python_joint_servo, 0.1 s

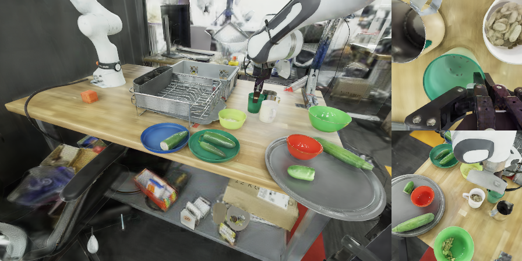R joints 2 57 -13 -74 8 137 -53, 765 -110 76, 8 -9 -99, -67 73 -12, 6. Camera 174 518 436, 74 -39 -55, -46 -89 2
arm.servo_j([0.035, 0.997, -0.219, -1.288, 0.145, 2.386, -0.933])
arm.gripper.move(0.006)

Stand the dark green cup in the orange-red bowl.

arm.servo_j([0.034, 1.003, -0.219, -1.278, 0.148, 2.383, -0.934])
arm.gripper.move(0.000)
